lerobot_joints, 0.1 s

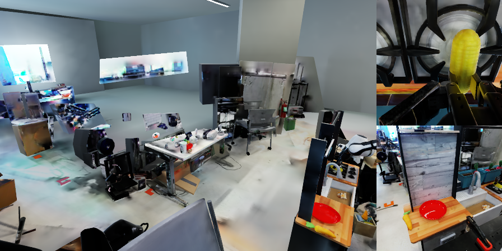R joints -51 87 26 -50 -20 148 -40, 663 -459 63, 34 2 -94, -5 100 0, 21. Camera 553 1550 992, 65 -69 -33, -73 -69 0
{"j1.pos": -51.4, "j2.pos": 86.8, "j3.pos": 26.3, "j4.pos": -50.0, "j5.pos": -19.7, "j6.pos": 147.6, "j7.pos": -39.6, "grip.pos": 24}

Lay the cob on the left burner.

{"j1.pos": -51.6, "j2.pos": 86.5, "j3.pos": 25.9, "j4.pos": -50.5, "j5.pos": -19.6, "j6.pos": 147.7, "j7.pos": -39.6, "grip.pos": 0}
